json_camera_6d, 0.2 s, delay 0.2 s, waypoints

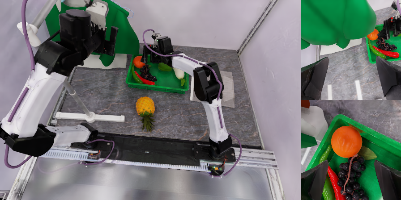R -14 -251 985, -55 -31 77, 83 -18 52, 84. L -184 -231 609, 13 -64 76, 95 30 8, 84. Camera 837, 2 -49 -87
{"right": {"position": [-0.014, -0.251, 0.985], "rotation": [0.026, -0.934, -0.357, 0.832, -0.178, 0.525], "gripper": 0.084}, "left": {"position": [-0.184, -0.231, 0.609], "rotation": [0.277, -0.711, -0.646, 0.952, 0.296, 0.082], "gripper": 0.084}}

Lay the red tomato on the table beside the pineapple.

{"right": {"position": [-0.038, -0.257, 1.004], "rotation": [0.072, -0.848, -0.525, 0.770, -0.288, 0.570], "gripper": 0.084}, "left": {"position": [-0.184, -0.231, 0.610], "rotation": [0.272, -0.708, -0.652, 0.952, 0.296, 0.075], "gripper": 0.084}}
